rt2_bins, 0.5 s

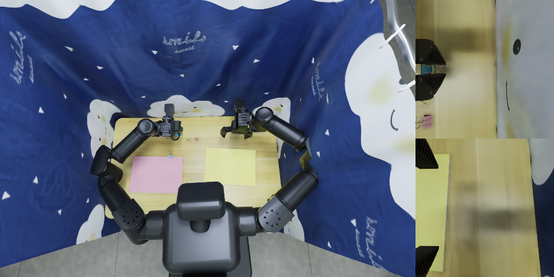R 410 -189 123, -5 10 -99, -10 -99 -10, 108. L 489 129 79, 21 -1 -98, -6 -100 0, 13. Camera 58 -39 1273, 29 0 -96, -6 -100 -1

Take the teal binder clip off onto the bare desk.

0 128 128 128 128 128 128 0 134 115 102 128 128 128 255
